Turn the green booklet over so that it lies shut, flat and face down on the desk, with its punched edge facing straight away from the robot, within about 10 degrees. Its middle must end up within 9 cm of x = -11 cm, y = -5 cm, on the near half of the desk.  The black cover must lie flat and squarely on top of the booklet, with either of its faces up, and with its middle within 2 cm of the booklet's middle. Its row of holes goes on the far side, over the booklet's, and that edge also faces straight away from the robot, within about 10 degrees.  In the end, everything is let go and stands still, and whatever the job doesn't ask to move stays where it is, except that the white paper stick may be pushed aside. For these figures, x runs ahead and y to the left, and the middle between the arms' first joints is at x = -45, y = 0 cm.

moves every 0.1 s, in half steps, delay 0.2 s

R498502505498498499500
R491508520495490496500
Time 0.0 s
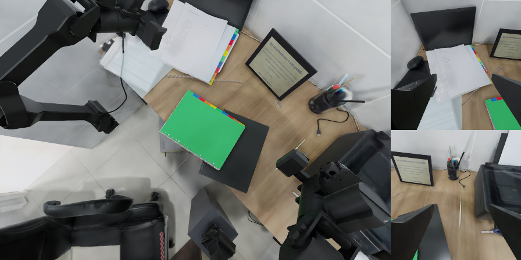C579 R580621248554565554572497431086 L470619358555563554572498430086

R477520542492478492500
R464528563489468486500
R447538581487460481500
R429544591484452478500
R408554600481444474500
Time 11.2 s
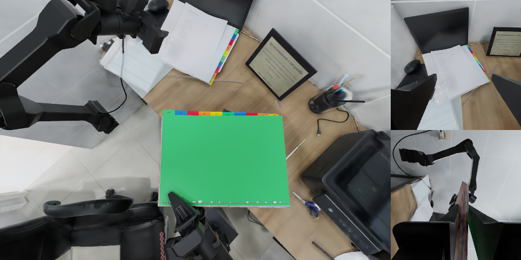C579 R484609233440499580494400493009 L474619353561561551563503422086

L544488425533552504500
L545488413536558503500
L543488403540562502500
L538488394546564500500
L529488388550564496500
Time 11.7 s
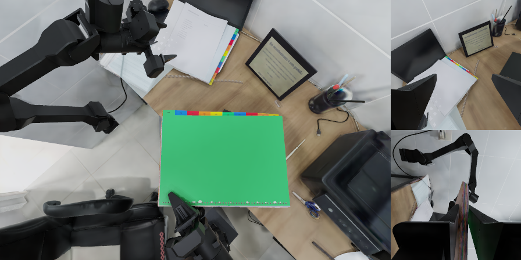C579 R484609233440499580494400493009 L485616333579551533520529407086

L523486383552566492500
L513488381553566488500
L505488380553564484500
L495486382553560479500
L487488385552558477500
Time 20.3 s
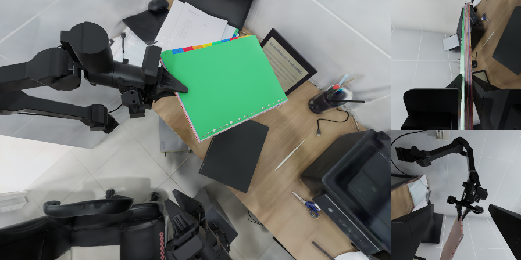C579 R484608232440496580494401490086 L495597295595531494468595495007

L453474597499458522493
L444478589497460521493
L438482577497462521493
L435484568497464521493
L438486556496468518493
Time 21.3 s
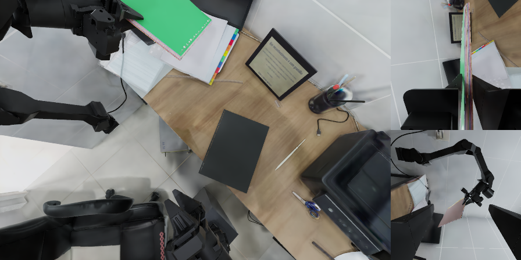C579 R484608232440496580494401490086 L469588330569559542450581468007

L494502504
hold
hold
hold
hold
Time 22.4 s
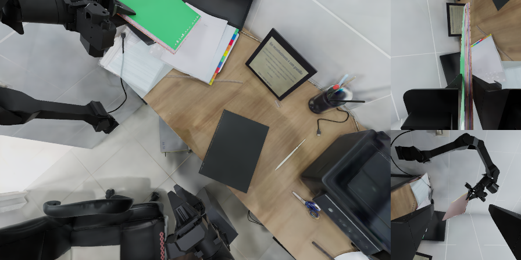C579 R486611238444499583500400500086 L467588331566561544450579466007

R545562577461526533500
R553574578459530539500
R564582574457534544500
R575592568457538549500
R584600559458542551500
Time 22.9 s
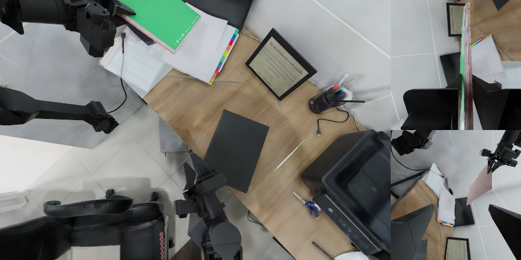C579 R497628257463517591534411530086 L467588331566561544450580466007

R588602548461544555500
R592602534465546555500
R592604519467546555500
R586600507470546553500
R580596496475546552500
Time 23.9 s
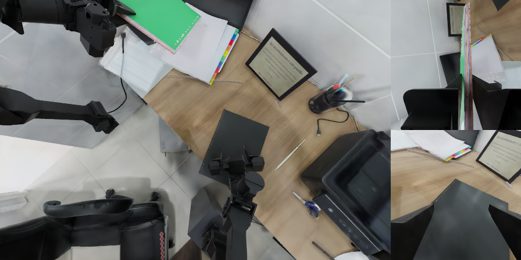C579 R537675265503551586599490503086 L467588331566561544450579466007

R516522489497512512500
R507512494498506505500
hold
hold
hold
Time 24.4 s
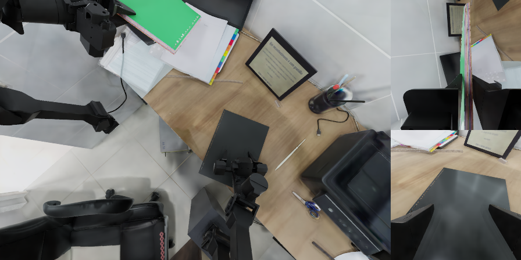C579 R541680262507555583600499492086 L467588331566561544450579466007

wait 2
R500512500 L500498500490490493493
R500520504 L500500500478482486493
R499528502 L502500501467472477493
R501526503 L500502500463468475493
R499526502 L500502500456462470493
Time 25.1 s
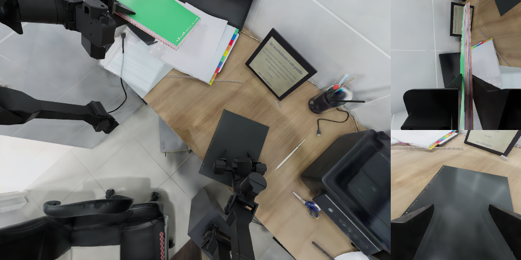C579 R541683263507555583600500492086 L466587332566561544461578451007

R501524503 L500500500451460468493
R500520500 L500500500446456463493
R500516500 L502502501444452462493
R500514500 L502504501441450461493
R501516498 L500502500438448457493
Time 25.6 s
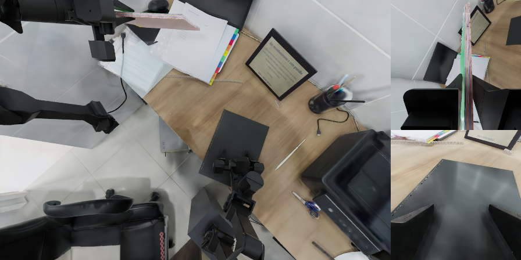C579 R541688263507555583600500492086 L466587332567560544507553416007

R489512504 L500500500436446457493
R478508510 L502502501436446457494
R484506506 L500498500462468472494
R484506506 L500502500461468474494
R479506508 L500500500448456464494
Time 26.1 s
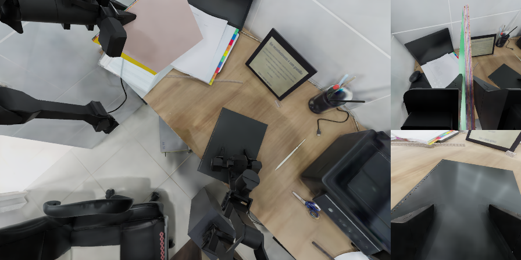C579 R539688266507553585600499492086 L466587333566560544557498418007

R483506508 L498500499459466473494
R483508508497502501500 L501502498461468474494
R478508510 L500500500452458466494
R482508505 L500502500461468474494
R486506507497502501500 L500500500463470475494
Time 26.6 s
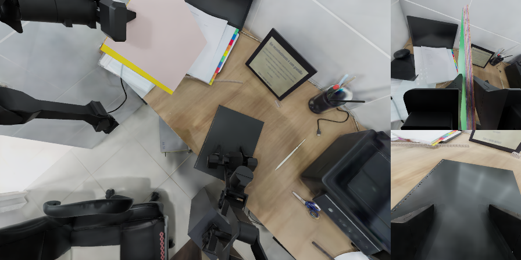C579 R535688269508552585600499491086 L465588333566560545574456449007

R478506510 L500498500455462469494
R484508506 L500500500465470476494
R484508506497502501500 L502502501466472478494
R481508509 L502502501461466474494
R482508505 L500502500469474480494
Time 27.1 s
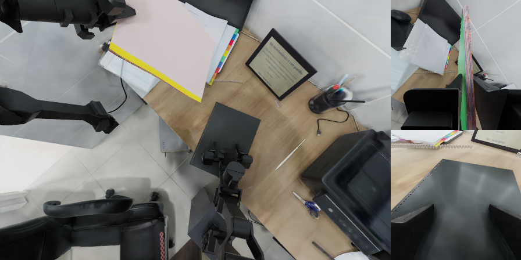C579 R531688272508552585600499491086 L465588333566560545572432484007

R500500500500500500500 L500500500500500500494
R500500500 L500500500500500500494
L501500498493496495494
R496502500 L500502500493494497494
R491504505 L500500500486488492494
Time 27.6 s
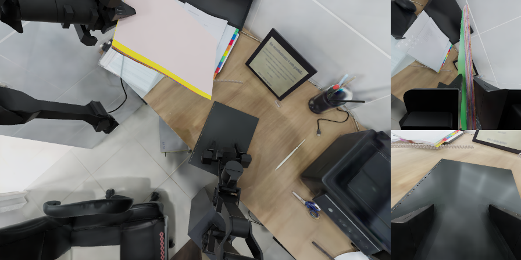C579 R530688272509553585600499490086 L465588333566560545565424505007

R480504511 L500500500475478482494
R485504509 L501500498479482484494
R486506507497502501500 L502502501478482486494
R481504513 L500500500473478482494
R485502509 L501498498480484485494
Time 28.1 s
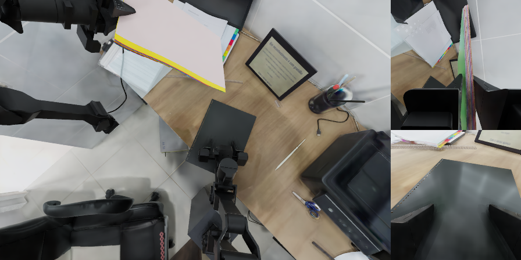C579 R527688275509552585600499490086 L465589333566560545557421522007

R486504507497502501500 L501500498492494494494
R482504512
R483504510
R483504508498502499500
R480504511
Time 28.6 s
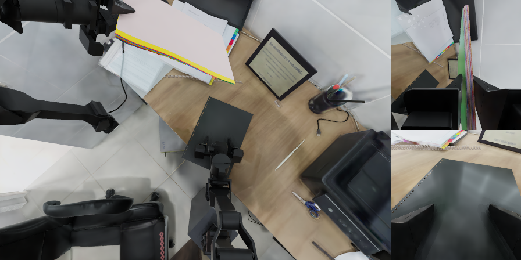C579 R523689278510553584599499488086 L464589332566560545550420534007

R485504509
R485506509
R480506511497502501500
R483504508
R486504507
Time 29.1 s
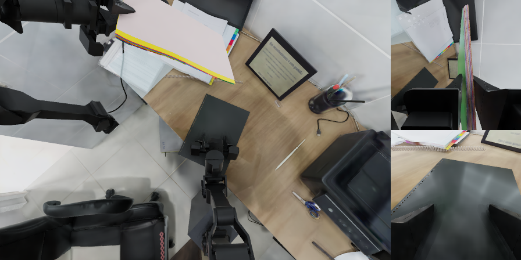C579 R519689281511553584599499488086 L465589332566560545550420534007

R479504513498502499500
R483506508
R483506508
R482506512
R485506509
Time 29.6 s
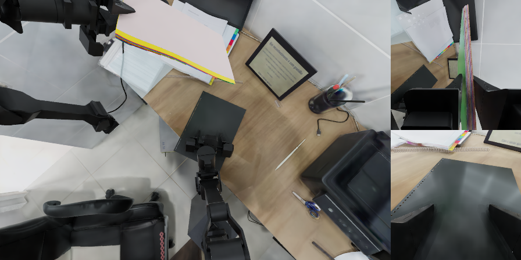C579 R515689284513553584599499486086 L465589332566560545549420534007

R486504507497502501500
R483506510
R484506506
R484506506
R480508511496502498500
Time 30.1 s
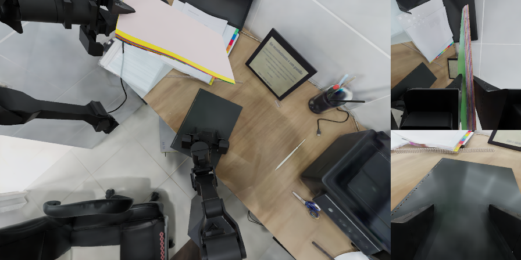C579 R511689287513553584599499485086 L465589332566560545549420534007

R485506509
R486506507
R485508509
R486506507497502501500
R487508505
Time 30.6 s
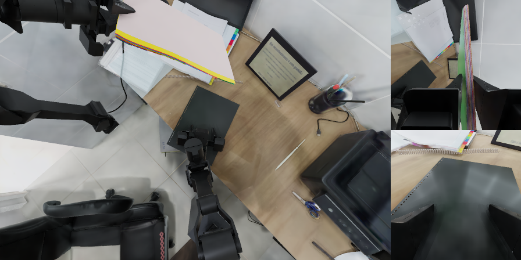C579 R507689290514554583599499484086 L465589332566560545549420534007

R487508505
R489506504
R498500499
R500494496
R500494496
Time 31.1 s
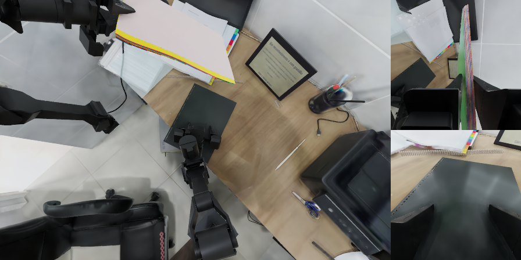C579 R504689291515554583598499483086 L465589332566560545549420534007

R499494497
R500490500
R500488500
R502488501
R500490500
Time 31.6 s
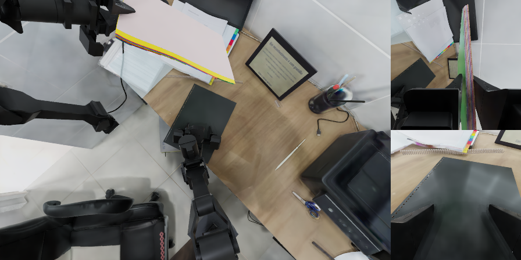C579 R504687291514555582599499484086 L465589332566560545549420534007

R500490500
R500492500
R500492500
R500492500
R500490500
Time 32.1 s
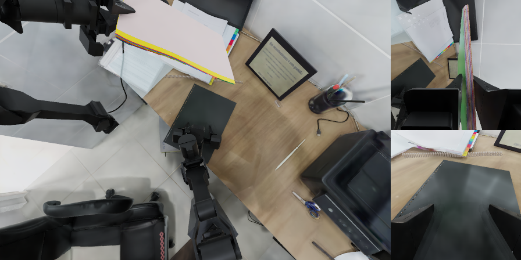C579 R504685291514555582599499484086 L465589332566560545549420534007

R500490500
R500490500
R499490502
R501490503
R500490500
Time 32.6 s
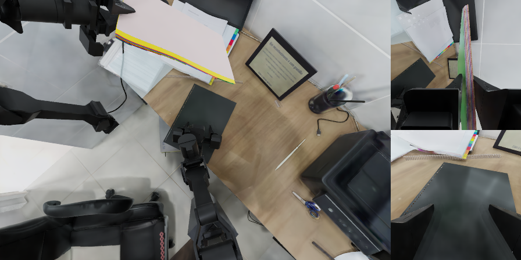C579 R504683291514555582599499484086 L465589332566560545549420534007

R500494500
hold
hold
hold
hold
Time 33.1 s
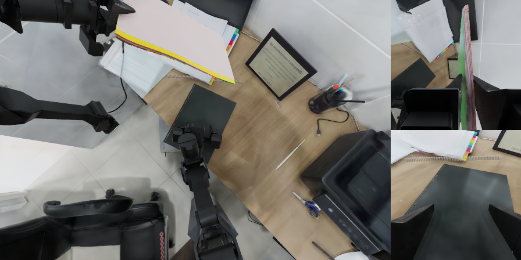C579 R504682291514555582599499483086 L465589332566560545549420534007

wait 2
R498498499499500497500
R495498496498494495500
R488496493499488488500
R484494491496482483500
R476494485494474478500
R473492482494470473500
R468492477496466470500
